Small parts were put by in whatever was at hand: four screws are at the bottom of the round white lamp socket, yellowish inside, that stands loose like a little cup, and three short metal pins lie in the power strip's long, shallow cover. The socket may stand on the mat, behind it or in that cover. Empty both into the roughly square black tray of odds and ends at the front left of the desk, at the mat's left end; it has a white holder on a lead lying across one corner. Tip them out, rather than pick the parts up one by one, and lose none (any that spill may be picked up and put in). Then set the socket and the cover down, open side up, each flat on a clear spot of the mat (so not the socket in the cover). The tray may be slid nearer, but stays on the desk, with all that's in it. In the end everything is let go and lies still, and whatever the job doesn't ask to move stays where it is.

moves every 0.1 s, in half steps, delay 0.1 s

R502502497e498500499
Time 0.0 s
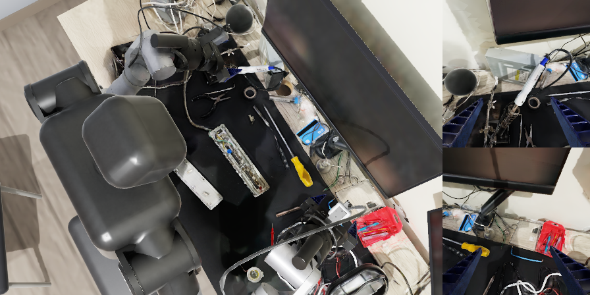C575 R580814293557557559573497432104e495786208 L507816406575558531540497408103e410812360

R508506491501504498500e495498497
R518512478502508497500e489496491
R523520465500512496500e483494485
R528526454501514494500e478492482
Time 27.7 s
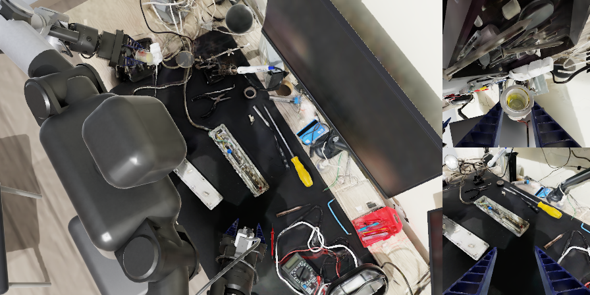C575 R517829284519550584598500478058e479742187 L434848419587550495519475595039e363756397

hold
L503492499514508499490
L501486498529516499490
L501484498533520499490
L501486498533520499490
L500490500553532497490
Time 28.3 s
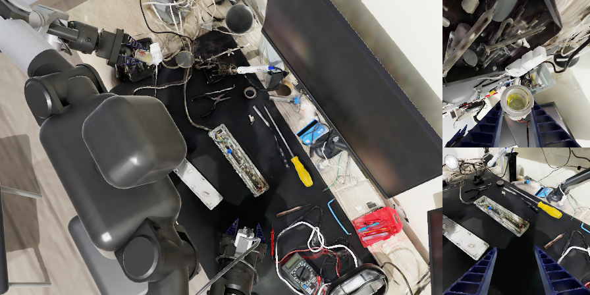C575 R517829284519550584598500478058e479742187 L434845419586550496531453583039e362754396

L498496499573542495490
L502500501583548494490
L500500500589550495490
L502498501592552495490
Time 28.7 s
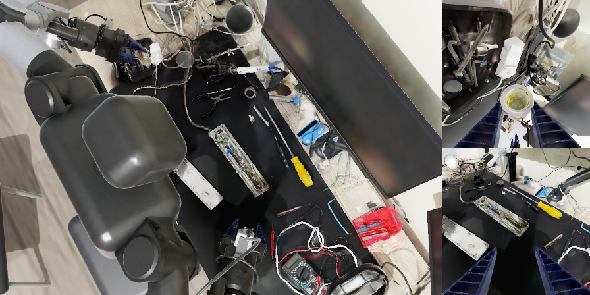C575 R517829284519550584598500478058e479742187 L434845419586550496550417524039e360754394

L500498500590552494490
L511498486562538493490
L517500468535522493490
L520502459527520493490
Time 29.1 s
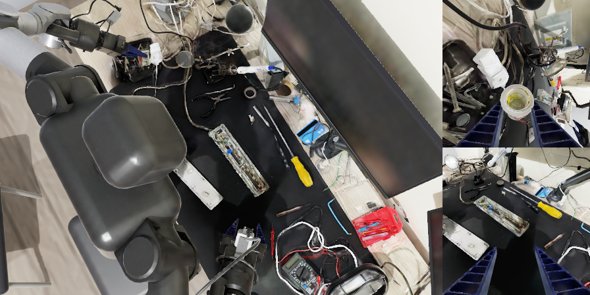C575 R517829284519550584598500478058e479742187 L435845416587549494544417467039e357756390

L520502459527520493490
L522500460528522491490
L519502460529522494490
L520502463529520494490
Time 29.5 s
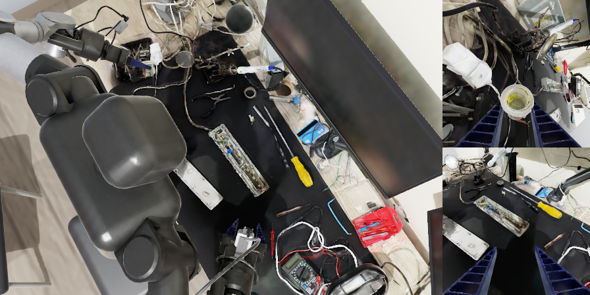C575 R517829284519550584598500478058e479742187 L440846406588546490532426440039e354759386

L521500461528520491490
L519502460528522491490
L521502461527522493490
L524502461527520493490
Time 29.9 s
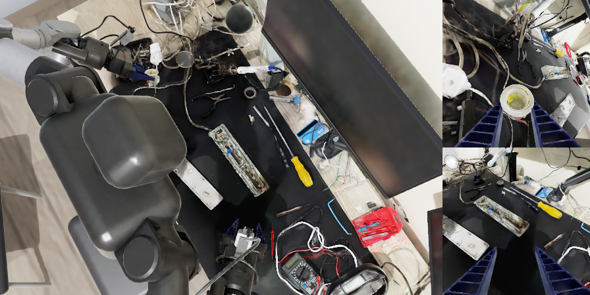C575 R517829284519550584598500478058e479742187 L443847399588545486519438424039e353761383

L522504460528520491490
L520506459528522491490
L522508460527522493490
L523510458527520493490
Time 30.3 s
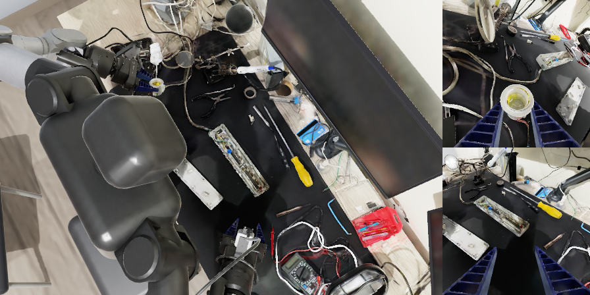C575 R517829284519550584598500478058e479742187 L447849391588544481503456410039e353764380

L523512458527520493490
L521514457527522493490
L522514460528522491490
L522514460528520491490
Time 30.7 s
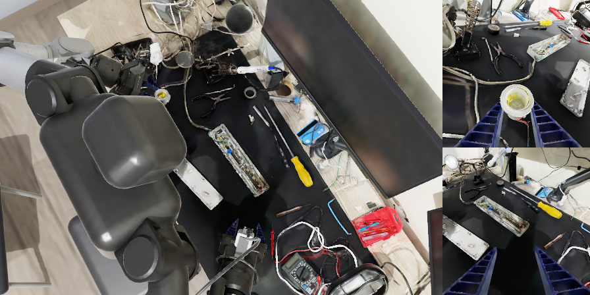C575 R517829284519550584598500478058e479742187 L451852383587544477486477404039e353768378

L523514458527520493490
L521514461522518495490
L518514466516512496490
L514514473512508496490
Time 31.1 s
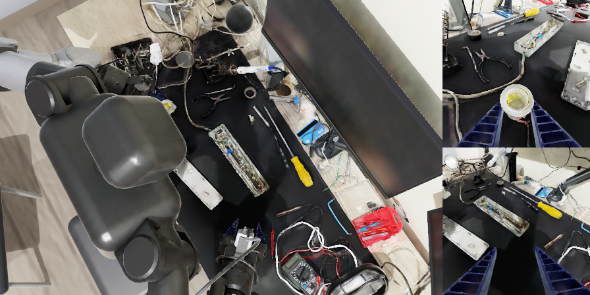C575 R517829284519550584598500478058e479742187 L455855375585545474474495404039e354772376

L510510480507506497490
L507510488
L506512490503502499490
L505510491
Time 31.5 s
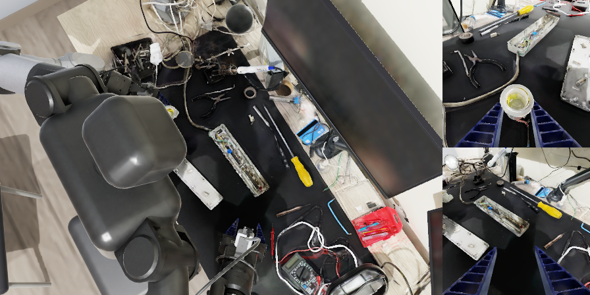C575 R517829284519550584598500478058e479742187 L457857372585545473470498404039e355775375

L504508493
L504508493503502499490
L503510490
L504510493
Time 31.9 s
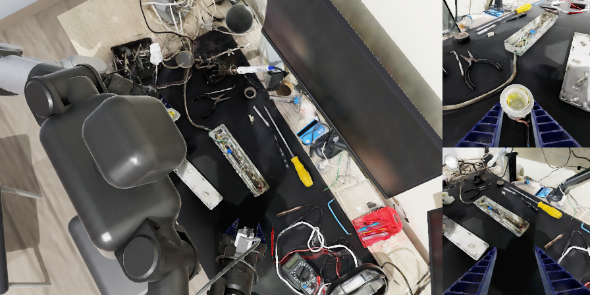C575 R517829284519550584598500478058e479742187 L457859370585545472469499405039e356776374

L503506495
hold
hold
hold
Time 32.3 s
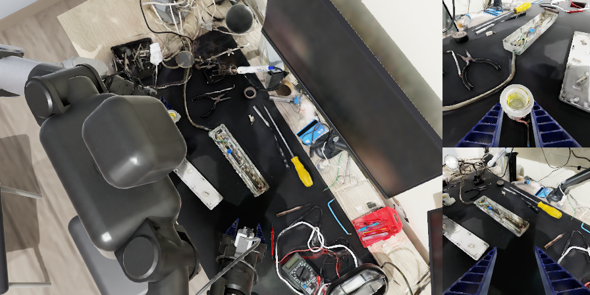C575 R517829284519550584598500478058e479742187 L458860370585545473470500405041e356777374

hold
L501500498502500501532
L501500498502500501532
L499500497500500500526
L497502501500500500507
hold
